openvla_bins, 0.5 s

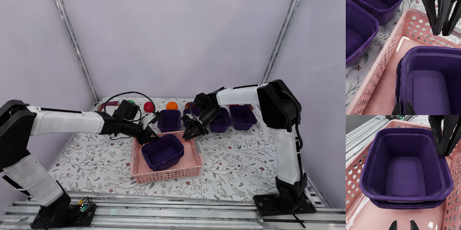R 59 101 710, -71 71 0, -52 -52 68, 12. L -74 102 708, 72 35 60, 47 38 -80, 5. Camera 638, -2 -78 -63

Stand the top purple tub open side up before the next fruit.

128 128 128 128 128 128 33 128 127 128 128 128 129 0
